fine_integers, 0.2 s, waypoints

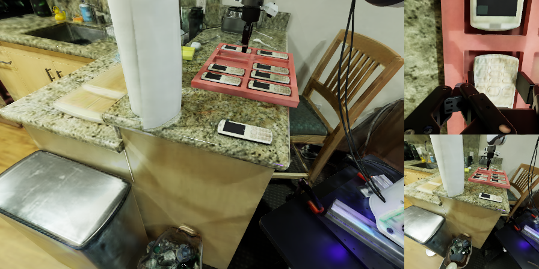R 766 -18 32, -1 -1 -100, -71 70 0, 54. Camera 31 608 335, 64 -38 -66, -46 -88 6
76624,-1788,3163,12114,-28899,54,5387

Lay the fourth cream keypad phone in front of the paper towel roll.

76602,-2003,3537,12140,-28964,-30,1333
